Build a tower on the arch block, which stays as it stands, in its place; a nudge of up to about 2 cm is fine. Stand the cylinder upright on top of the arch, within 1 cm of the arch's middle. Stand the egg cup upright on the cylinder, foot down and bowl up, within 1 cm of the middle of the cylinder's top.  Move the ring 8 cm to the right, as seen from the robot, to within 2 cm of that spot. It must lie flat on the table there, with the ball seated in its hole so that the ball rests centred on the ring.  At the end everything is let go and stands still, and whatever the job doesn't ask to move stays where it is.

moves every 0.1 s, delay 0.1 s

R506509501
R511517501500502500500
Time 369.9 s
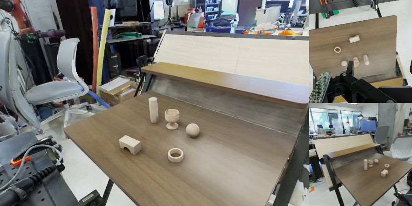C526 R440462334507598519440489579088e349411237

R519529502499504501500
R526538502499505501500
R530540502499506501500
R531542502499507501500
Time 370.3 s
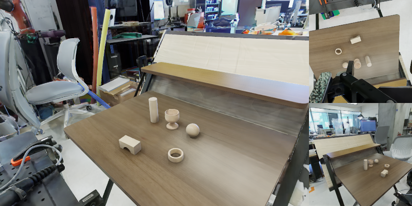C526 R443470335506598518442489581088e351409240

R532542501498508500500
R532542501498508500500
R524530500499507500500
R525530499498507500500
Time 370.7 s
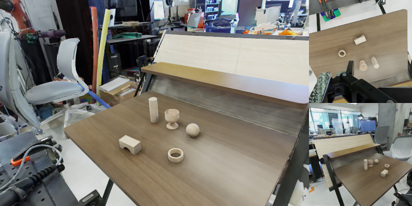C526 R451482336506598516447489584088e357406246

R526532500498508500500
R529537500498509500500
R524530499498507499500
R525532498497508500495
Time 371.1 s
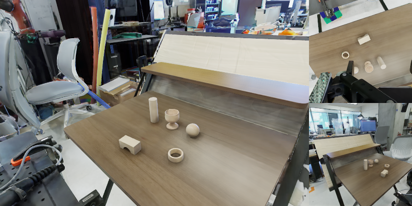C526 R457491337505599515453489587088e362403252

R527533499497509500495
R530537499497510500500
R525529499498508499500
R526531500497508500500
